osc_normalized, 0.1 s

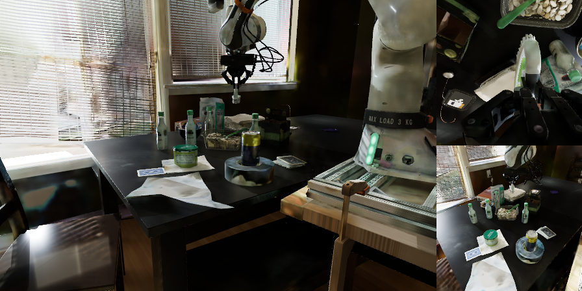R 662 -157 254, 24 -29 -92, 76 64 0, 13. Camera -184 778 309, 70 -67 -24, -70 -72 0

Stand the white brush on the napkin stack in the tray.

[0.033, -0.084, 0.006, 0.003, 0.004, 0.042, 1.00]
